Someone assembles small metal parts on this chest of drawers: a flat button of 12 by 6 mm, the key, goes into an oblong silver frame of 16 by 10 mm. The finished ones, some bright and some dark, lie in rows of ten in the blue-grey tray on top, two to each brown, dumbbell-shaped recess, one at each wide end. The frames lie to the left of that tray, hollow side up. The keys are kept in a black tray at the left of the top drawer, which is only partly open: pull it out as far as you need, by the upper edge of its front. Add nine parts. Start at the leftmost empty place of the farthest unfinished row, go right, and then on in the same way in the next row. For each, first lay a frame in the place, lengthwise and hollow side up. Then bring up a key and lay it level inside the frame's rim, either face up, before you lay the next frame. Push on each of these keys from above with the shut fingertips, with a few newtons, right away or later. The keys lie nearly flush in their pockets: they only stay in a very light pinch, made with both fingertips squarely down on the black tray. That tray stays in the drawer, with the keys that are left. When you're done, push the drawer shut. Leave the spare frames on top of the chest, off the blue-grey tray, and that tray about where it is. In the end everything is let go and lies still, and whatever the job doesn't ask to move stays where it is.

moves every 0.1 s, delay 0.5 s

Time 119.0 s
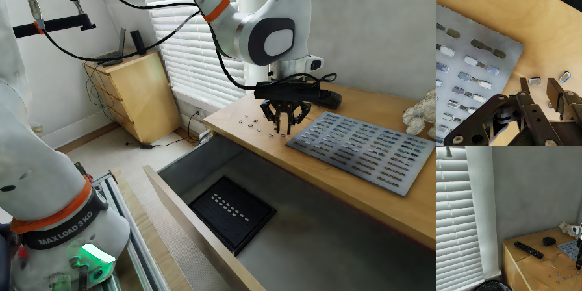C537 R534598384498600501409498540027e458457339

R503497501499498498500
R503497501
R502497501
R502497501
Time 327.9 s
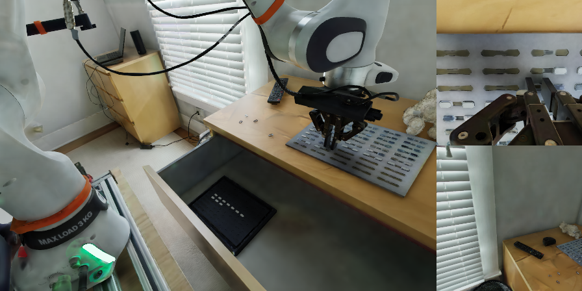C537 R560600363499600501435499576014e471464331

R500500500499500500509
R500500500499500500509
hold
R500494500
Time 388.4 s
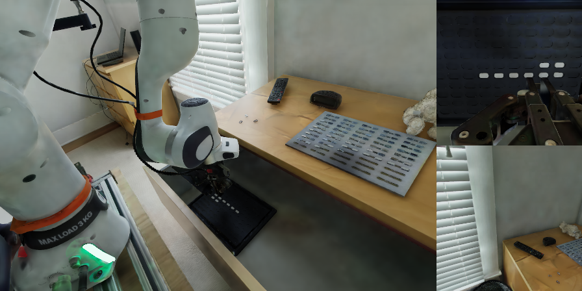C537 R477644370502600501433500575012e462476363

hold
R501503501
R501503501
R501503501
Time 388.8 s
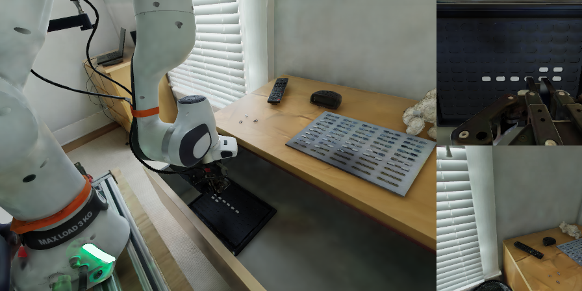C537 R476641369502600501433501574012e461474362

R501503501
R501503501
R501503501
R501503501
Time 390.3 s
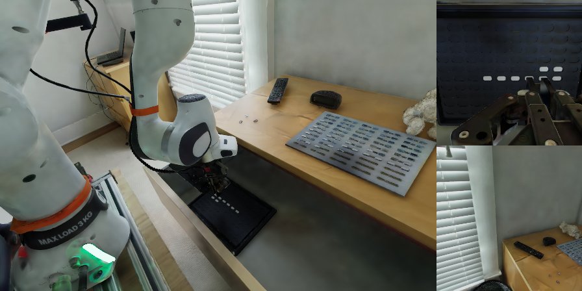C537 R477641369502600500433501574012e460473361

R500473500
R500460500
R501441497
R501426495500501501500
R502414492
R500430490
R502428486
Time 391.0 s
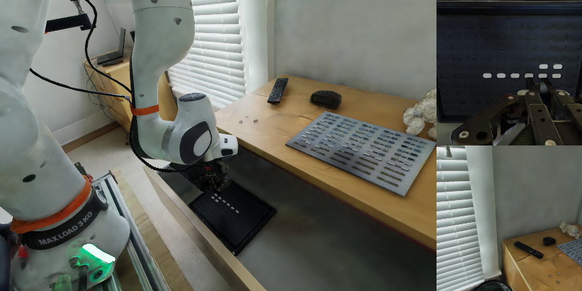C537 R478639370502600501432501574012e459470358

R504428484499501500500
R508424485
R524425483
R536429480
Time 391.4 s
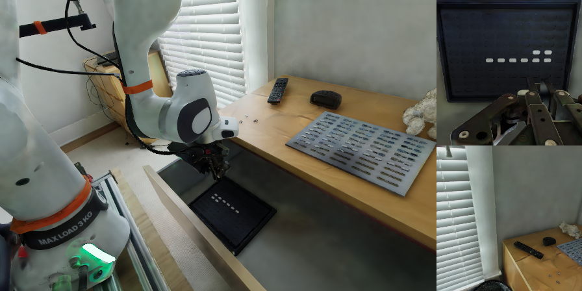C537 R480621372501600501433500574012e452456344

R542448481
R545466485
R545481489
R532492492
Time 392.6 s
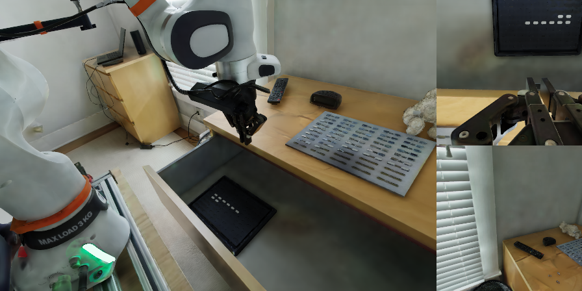C537 R508588365503600501434501575012e433442324

R539504496
R541504496
R546503496
R536503496
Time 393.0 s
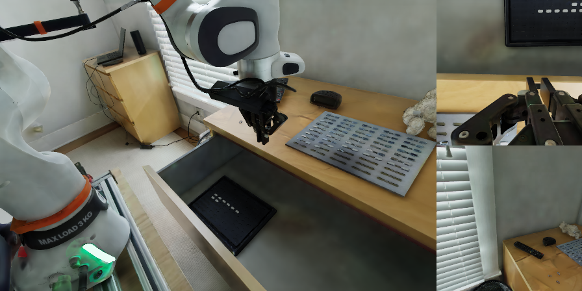C537 R519588363502600500434501575012e441444324

R539504496
R541504496
R547503496500500502500
R537503497
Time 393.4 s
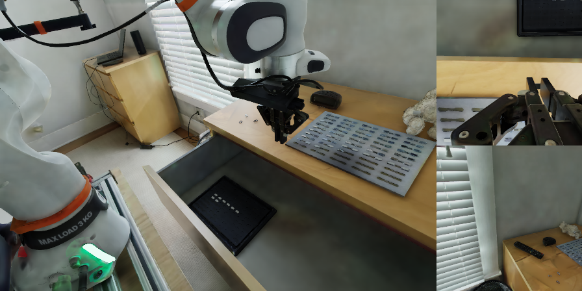C537 R530589362502600500435501576012e449447324

R540504496
R540505497
R542504497
R535504497
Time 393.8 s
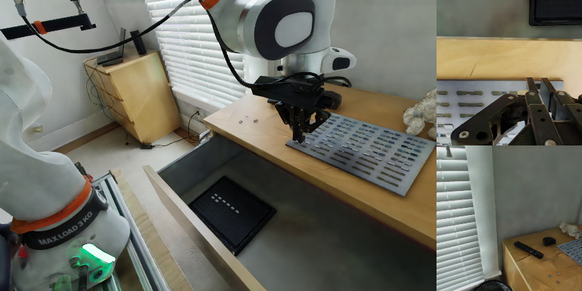C537 R540589361502600500435501576012e455450324

R530509498
R524512498
R520513499
R518512499
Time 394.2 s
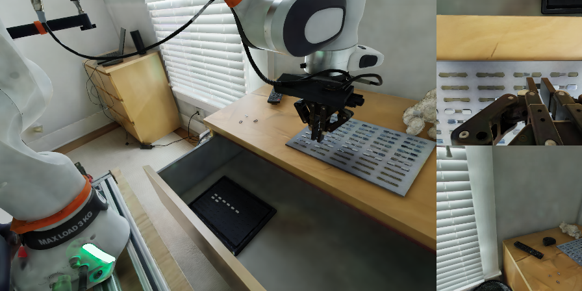C537 R552589360501600500435501576012e462455324

R515510498
R512507498
R509507499
R507507499
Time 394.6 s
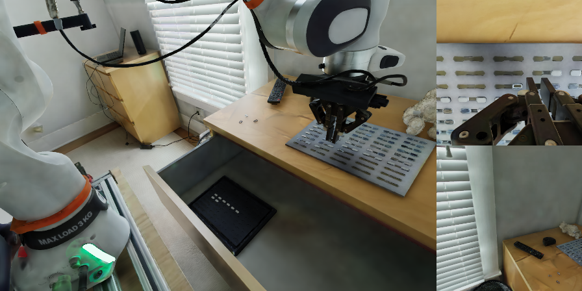C537 R559592359501600500435500576012e467459324

R507508499
R507509499
R506507499
R505504499
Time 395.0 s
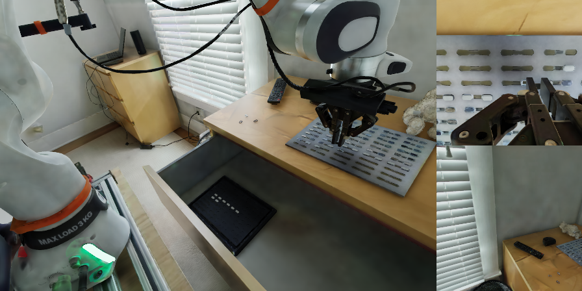C537 R562594359501600500435500576012e470462324

R504502499
R503500499
R502500499
hold
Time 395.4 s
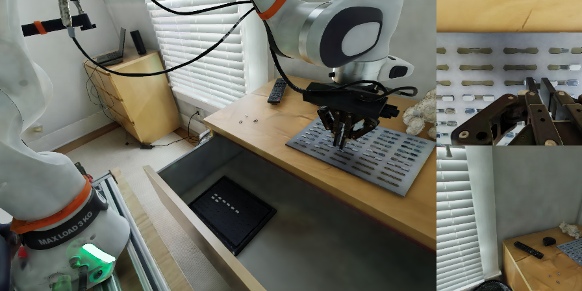C537 R564597359500600500435500576012e472464324

hold
hold
hold
hold
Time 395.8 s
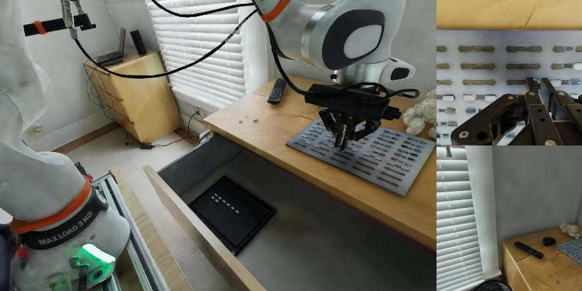C537 R565597359501600500435500576012e473465324

R500501500
R500503500
R499505499
R500506499
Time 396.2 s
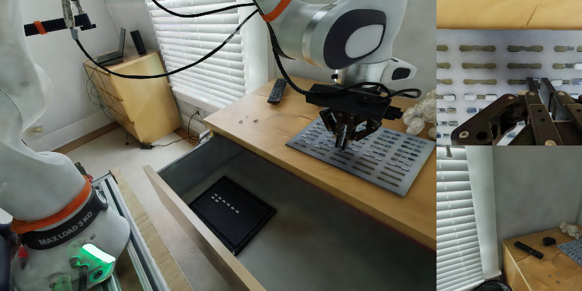C537 R564597359500600500435500576012e473465324

R500505500
R501503500
R502501501
R502500501
R502500501
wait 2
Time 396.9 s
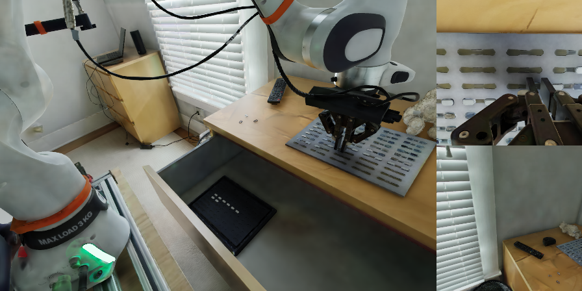C537 R564599358499600500435500576012e474465324

hold
hold
hold
hold
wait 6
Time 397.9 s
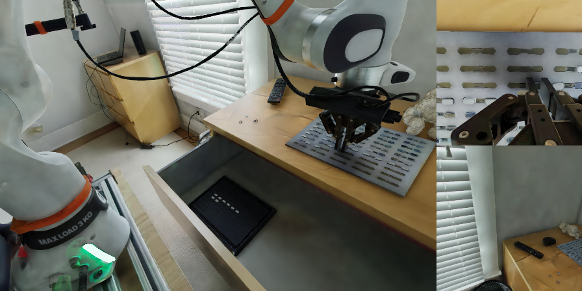C537 R564599358500600500435500576012e474466325

R499500500500501501506
R500500500500501501506
R500500500500501501505
hold
R500497501
R500494501
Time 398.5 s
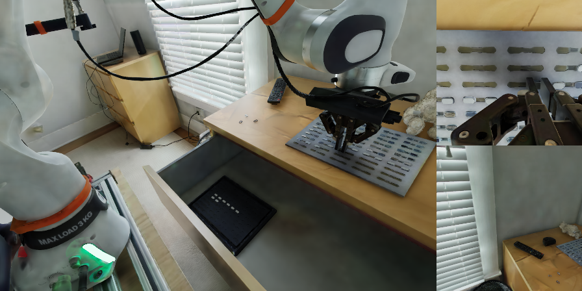C537 R565599358500600500435500576013e474466325

R500495501500500501481
R499495501500500501481
R498496500499500501485
R497496500499500501495
R497496500
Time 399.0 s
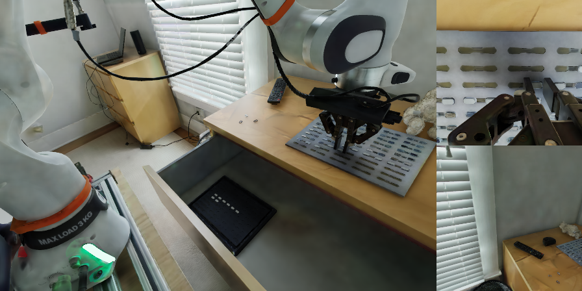C537 R565599358500600500435500576018e474466325

R497496500
R497496500
R497496500
R498496500
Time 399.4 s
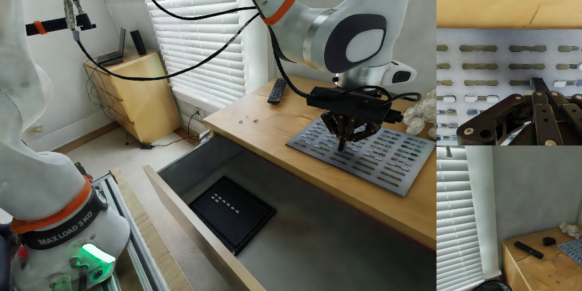C537 R565599358500600500435500576000e474466325

R498497499
R499498499
R499501499
R500505500
R499508500
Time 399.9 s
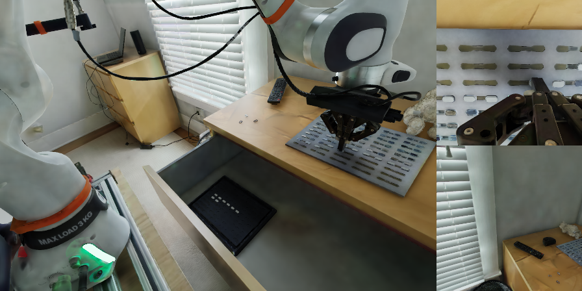C537 R565598359500600500435500576000e474466325

R499511500
R499511499
R499511499
R499510499
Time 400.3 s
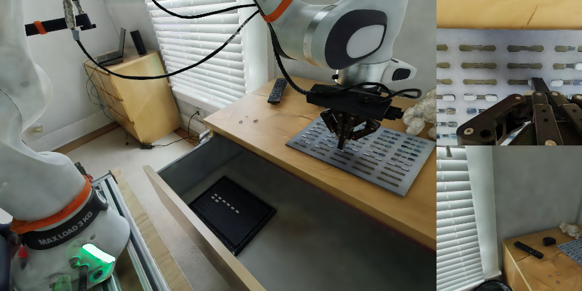C537 R565598359500600500434500576000e474465325

R500509500
R500508500
R500507500
R501506501
R502503501
R502503501
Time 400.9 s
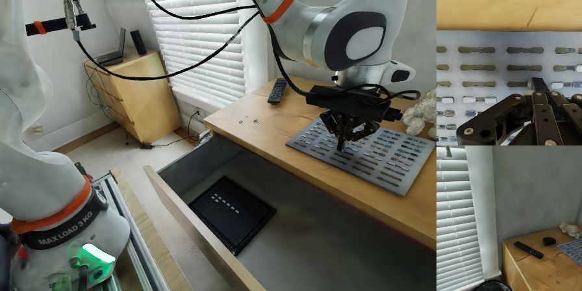C537 R564599358499600499435500576000e474466325

R502503501
R501503501
R501503501
R500497501
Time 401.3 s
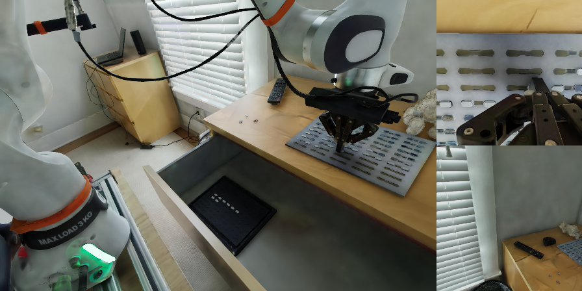C537 R564600358499600499435500576000e474466325

R500491500
R498479503
R496466505
R486466516501504500527
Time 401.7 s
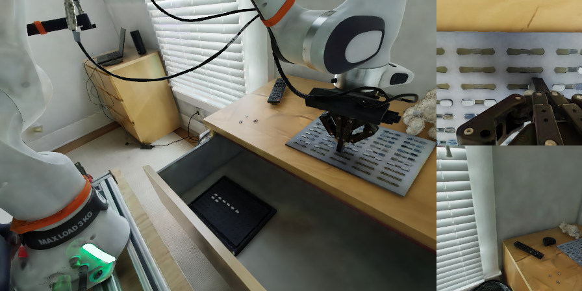C537 R564600358499600499435500576000e474466325

R474469526501507501527
R465476530500508502524
R458483533500509503514
R456487534500510503505
R457489533501510502500
R458489533501510502500
R459489533501510501500
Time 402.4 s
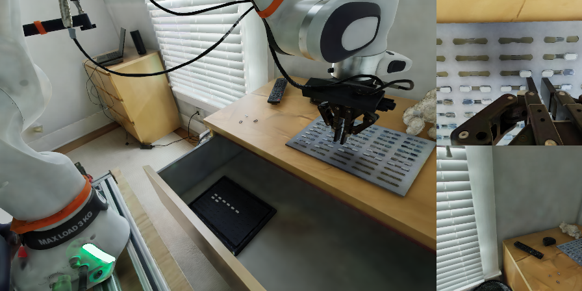C537 R563594364502600500438502579022e471463327

R460489534502510501500
R460489534502510501500
R460489534502510501500
R461489534501510501500
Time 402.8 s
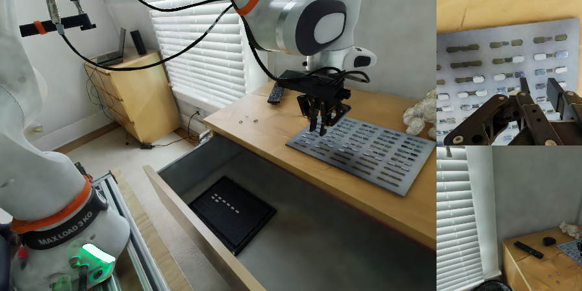C537 R552594376500600498446502584027e467460331

R461489534501511501500
R461490535501511501500
R462490534502510500500
R462490534502510500500
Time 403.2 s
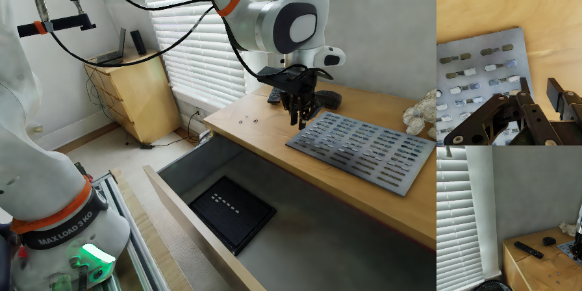C537 R542595387500600499454501589027e463459335

R462490533501510501500
R462490533501510501500
R463490533501510501500
R464490532501510501500
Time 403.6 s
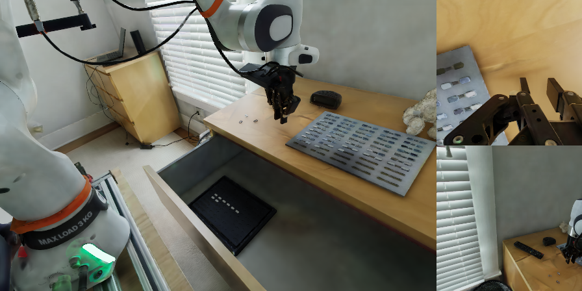C537 R532595398500600499463501593027e460458339

R468490528501509501500
R475490520501507501500
R481494515501507501500
R485498511501506501500
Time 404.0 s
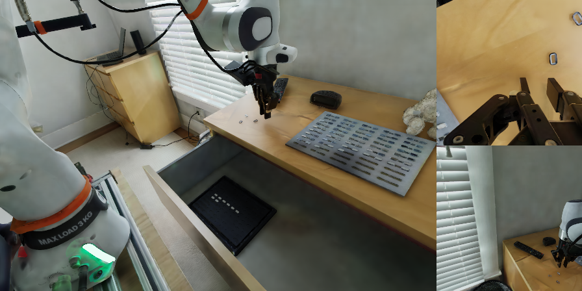C537 R522595409501600499471501596027e457458343

R487500510501506501500
R488502509501505501500
R490503508500504502500
R493502505500503502500
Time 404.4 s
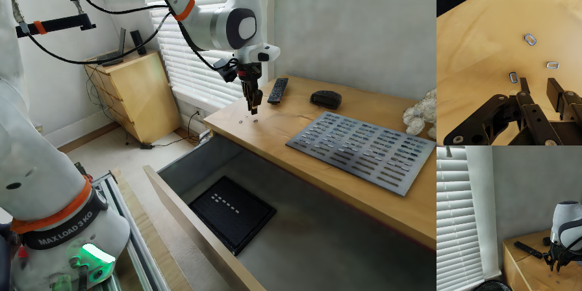C537 R515595417501600499478501598027e454458346

R496502503500503501500
R498503503
R499504503501503501500
R499505502
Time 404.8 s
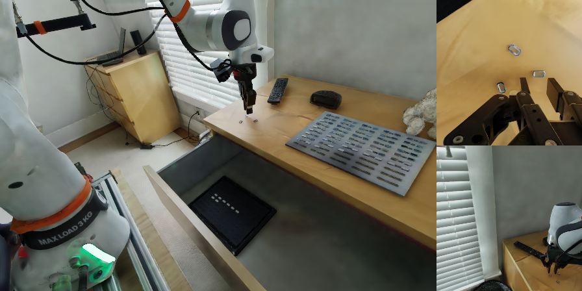C537 R511597420501600499483501599027e454458348

R499503502
hold
R499497502
R499495502
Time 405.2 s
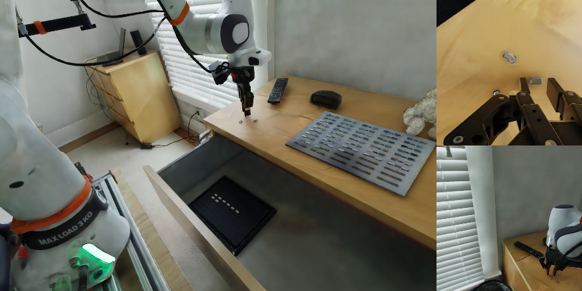C537 R510599421501600499486501599027e454459349

R500495502
R500495502
R500495502
R499495501
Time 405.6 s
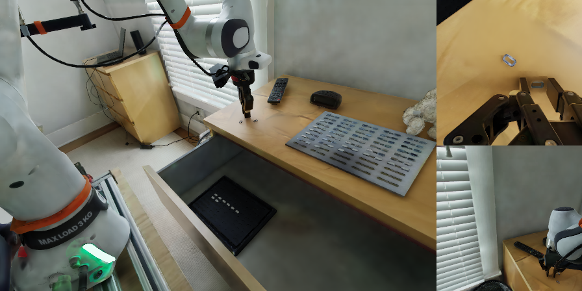C537 R510601421500600500487500599027e455460350

R499496500
R499497499
R499498498
R499498498
R498499498
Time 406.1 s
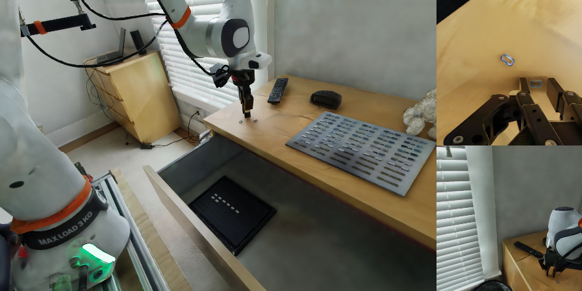C537 R510600422500600501488499599027e455460350

R499499498
hold
hold
hold
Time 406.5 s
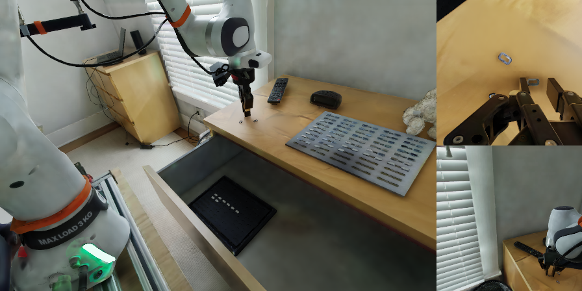C537 R510600422500600501488499599027e455460349

hold
hold
R500503500
R500505500
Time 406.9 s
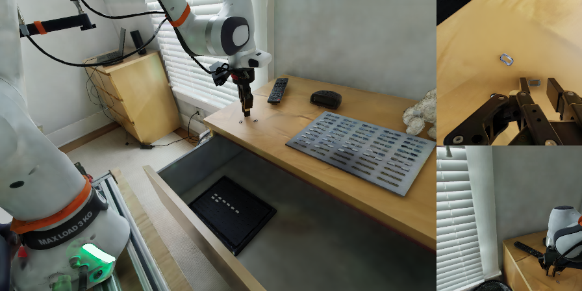C537 R510599421500600500488500599027e455459349

R500506500
R500507500
R500508500
R500509500
R500509500
R500510500
R501509500
R501509500
R501508501
R501508501
R501507501
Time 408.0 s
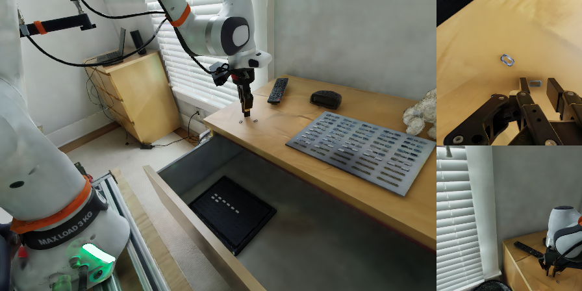C537 R510600421499600500487500599027e455459349

R501507501
R501507501
R502505502
R502503503
R503501503
R502501503
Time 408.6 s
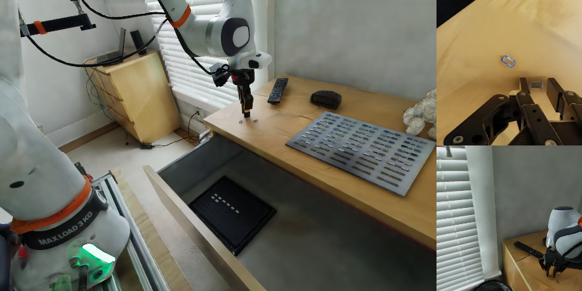C537 R509600421499600499487500599027e455460350

R502501502
hold
hold
hold
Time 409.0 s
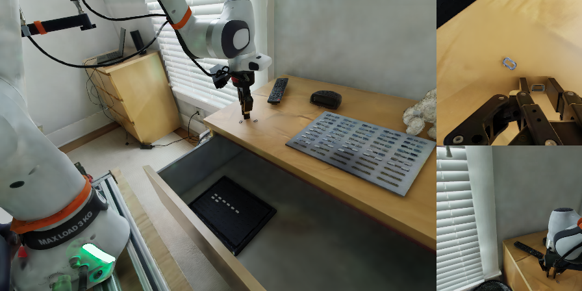C537 R509601421499600500487500599027e455460350

R500501500499500500480
R500501500499500500480
R500502499499500500483
R499499498499500500493
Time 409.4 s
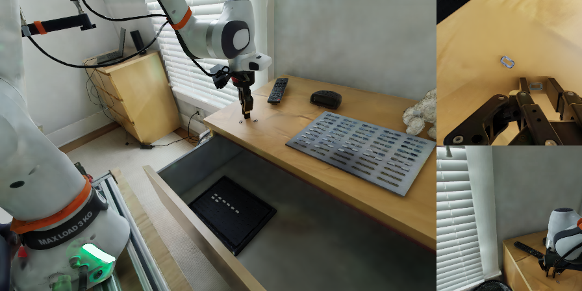C537 R510601421499600500487500599027e455460350

R499499498499500500493
R499499498499500500493
R499499498
R499499498
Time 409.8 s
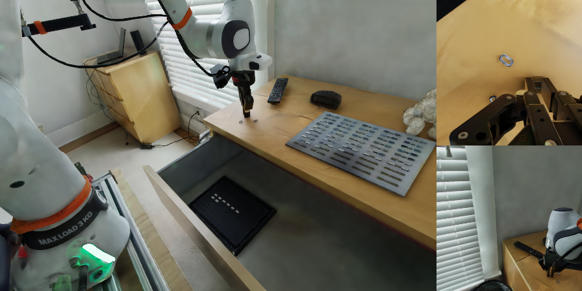C537 R510601422500600500487500599014e455460350

R499499498
R499499498
R499499498
R498499498
R498499498
R498499498
R498499498
R498499498
R498499498
R498499498
R499499498
R499499498
R499499498
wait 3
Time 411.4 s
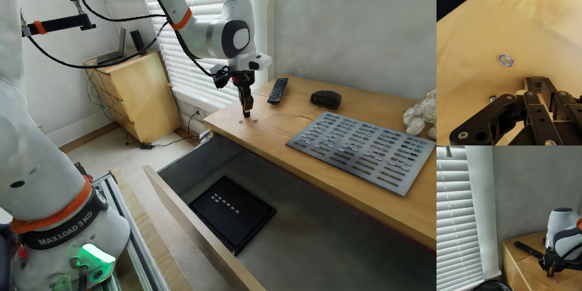C537 R510601422500600500487500599014e455460350

R500493499
R500486499
R502472498
R504459497
R513463486501497500490
R522472476502494500490
R528483467502492501490
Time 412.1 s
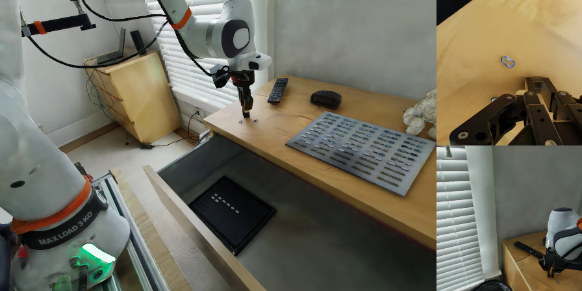C537 R510601421499600499487501599014e454460350

R531494462503491501490
R531499462503490502490
R530500464503489502490
R521499476503491501490
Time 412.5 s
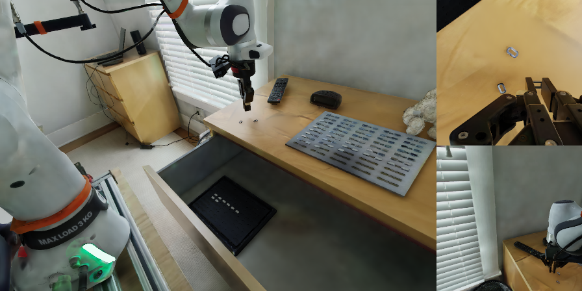C537 R513591419501600497486503599014e452457347

R521499478503492501490
R522499477503491501490
R527499473504490501490
R523499478504492501490
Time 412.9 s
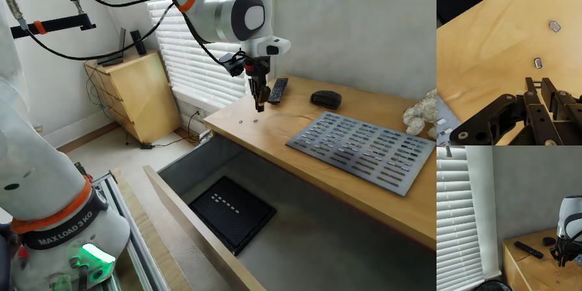C537 R523590406500600497478503597014e454455342

R526500477504492501490
R528500477504491501490
R532500474504490501490
R527500481504492500490
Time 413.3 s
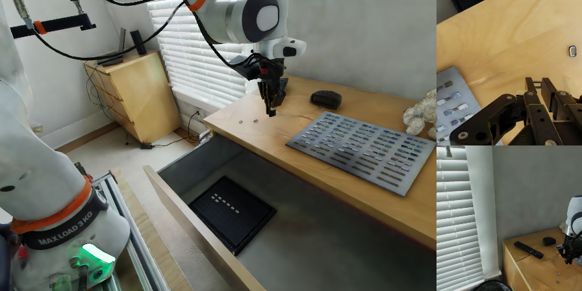C537 R530591397500600496471503596014e456455339

R530501481504492500490
R532503480504491501490
R536504477504490501490
R531504483503492501490
